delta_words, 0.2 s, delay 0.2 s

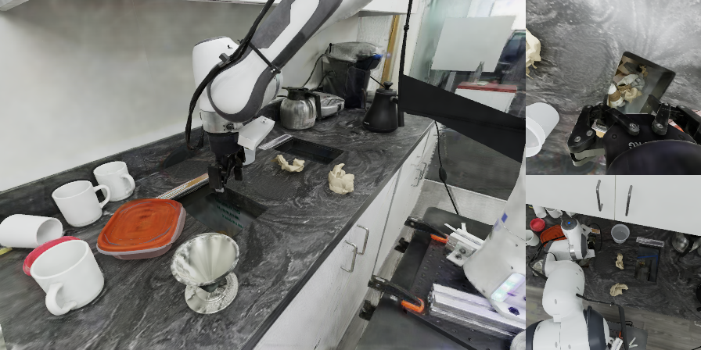R -94 359 556, 2 100 -1, -34 0 -94, 88. Camera 402, -2 50 87, 100 4 0

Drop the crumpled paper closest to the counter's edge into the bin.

R right 149 up 26 away 31 tipaway 1 cw 36 tipleft 1 open 1
